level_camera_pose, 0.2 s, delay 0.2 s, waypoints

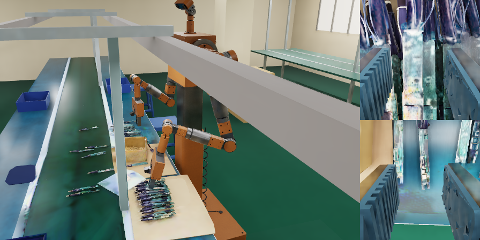R -272 735 1950, -1 100 -1, -34 0 94, 25. L -137 808 1320, -28 96 -2, -10 -1 100, 30. Base. Camera 878, 0 34 94, 100 0 0
R432684737499600499466500594025 L466702580472596498490499600030 B500500500

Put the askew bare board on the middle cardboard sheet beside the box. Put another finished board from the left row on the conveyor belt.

R432684737499600499466501594025 L465702579472596498490499600031
